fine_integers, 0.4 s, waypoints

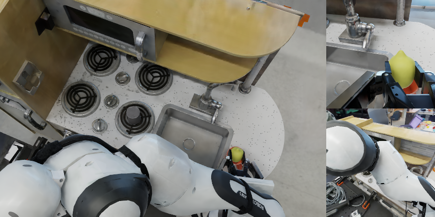R 574 -374 74, 86 31 -41, 32 -95 -4, 36. Camera 286 -261 1081, 31 14 -94, 42 -91 0
57440,-37383,7354,-24403,-3679,-15719,3624

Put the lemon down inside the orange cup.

57717,-37706,5906,-24520,-3743,-15854,0
